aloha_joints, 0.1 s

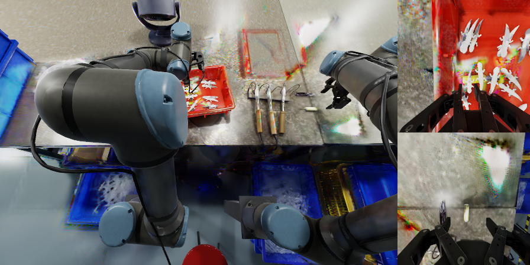R joints -113 -115 -96 -59 92 67, 518 -607 89, 0 0 -100, -100 0 0, 88. L joints -93 -121 -94 -51 93 73, 650 87 55, 7 2 -100, -97 -23 -7, 33. Camera 80 6 753, 37 1 -93, 1 -100 0
[-1.631, -2.106, -1.638, -0.893, 1.620, 1.280, 0.37, -1.970, -1.999, -1.672, -1.035, 1.597, 1.172, 1.00]

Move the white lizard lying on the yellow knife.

[-1.633, -2.126, -1.650, -0.863, 1.622, 1.278, 0.37, -1.970, -1.999, -1.672, -1.035, 1.597, 1.172, 1.00]
